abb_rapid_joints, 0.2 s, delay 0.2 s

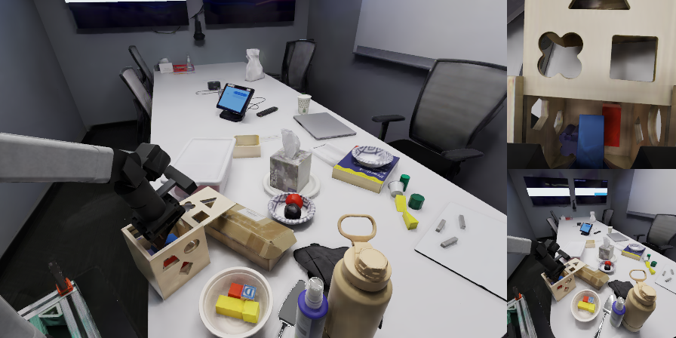R joints 25 90 57 -38 1 23, 262 140 106, 30 12 -95, 5 -99 -11, 26. Camera 135 -328 561, 60 60 -52, 69 -72 -4
MoveAbsJ [25.5,89.6,56.8,-38.5,1.2,23.2], vmax, fine, tool0;
g_MoveTo 25.8;

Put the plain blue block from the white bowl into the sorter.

MoveAbsJ [25.0,93.2,53.4,-29.0,-0.9,21.6], vmax, fine, tool0;
g_MoveTo 18.2;
